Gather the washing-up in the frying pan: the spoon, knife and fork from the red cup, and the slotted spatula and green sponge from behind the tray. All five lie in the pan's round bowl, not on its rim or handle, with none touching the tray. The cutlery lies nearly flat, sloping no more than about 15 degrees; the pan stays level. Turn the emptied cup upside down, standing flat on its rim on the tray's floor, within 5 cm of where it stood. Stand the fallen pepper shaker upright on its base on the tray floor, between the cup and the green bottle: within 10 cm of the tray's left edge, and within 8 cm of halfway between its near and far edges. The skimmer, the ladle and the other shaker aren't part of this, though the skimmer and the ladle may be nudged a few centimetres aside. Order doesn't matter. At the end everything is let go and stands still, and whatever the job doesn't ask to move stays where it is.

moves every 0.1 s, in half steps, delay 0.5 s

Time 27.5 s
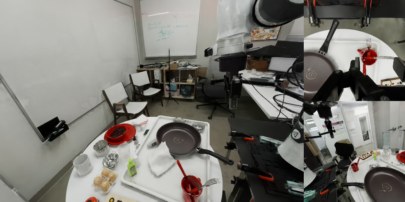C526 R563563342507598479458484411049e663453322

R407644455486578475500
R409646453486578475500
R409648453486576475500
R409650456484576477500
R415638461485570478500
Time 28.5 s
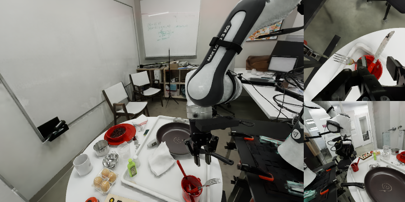C526 R536615323498588453400494492038e596457336

R480504499500510500500
R484498501500508500500
R489496502500508500500
R490498501500506500500
R493498501
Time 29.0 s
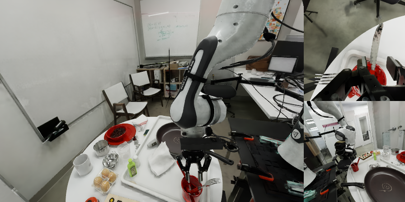C526 R530626320496586450400501509038e582466339

R496500501
hold
hold
hold
hold
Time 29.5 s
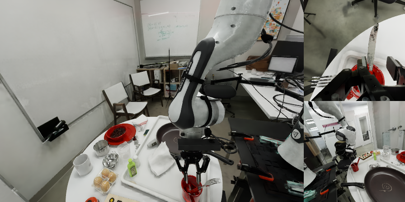C526 R529626320495586450401500511038e582467339

hold
R501520489
R498540477
R497564464
R496582455
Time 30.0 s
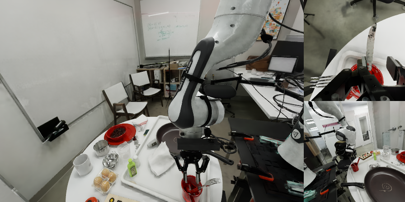C526 R528626320494586450401500512038e581468339

R496580460
R494572467501494501500
R492554480503494503500
R492538488503494503500
R493520495501494504500
R494510500501494504500
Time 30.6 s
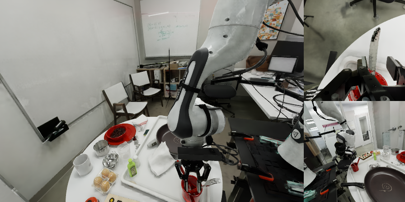C526 R529636313495586450401502514038e575474340

R496504501503494506500
R497502503503494506500
R499502501503494503500
R501502501503494503500
hold
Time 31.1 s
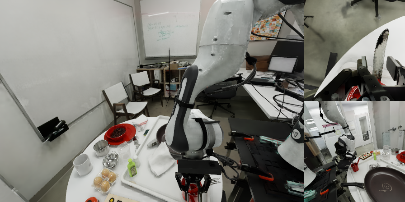C526 R528642311495586450401503514038e570479340

hold
hold
R501502504
R501500504500500500462
R500498503500500500462
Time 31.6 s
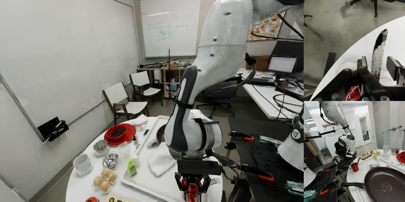C526 R528642311494586450401501512038e570480340

R499498501500500500465
R500498500500500500475
R499498499500500500484
R499498499500500500485
R499498499500500500485
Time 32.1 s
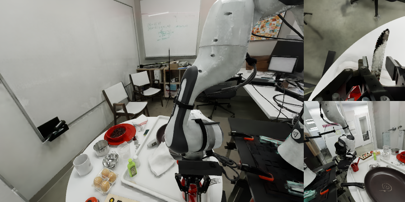C526 R528642311495587451401500512021e570480339

R499498499500500500485
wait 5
R499484493
R499472487
R496444469
R497418452
R501384448
R509358451
R519348480514500495490
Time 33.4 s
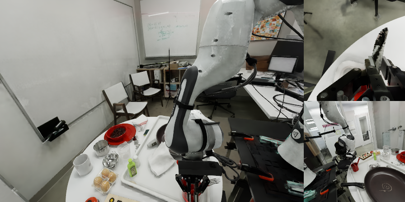C526 R527641310494587451401500511016e571477337

R528348507529500493490
R540358556536488497490
R547370593537476502490
R549384628531466507490
R553394647525460507490
